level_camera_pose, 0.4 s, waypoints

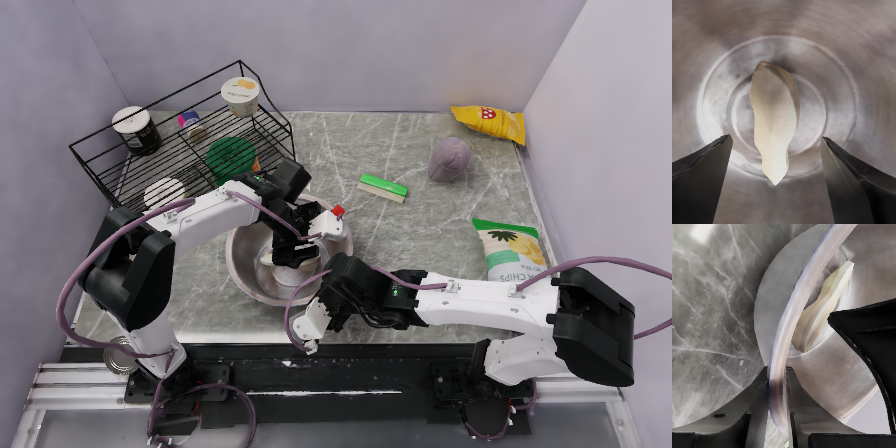R -8 760 291, -61 76 22, -54 -61 58, 15. L -69 780 393, 43 90 -2, -1 -1 -100, 74. Camera 861, 2 86 51, 100 -2 0
R498690323439576522446439558015 L483695348543590498499499400074

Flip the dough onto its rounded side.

R498690323439576522446439558007 L483704349544590500499500400073
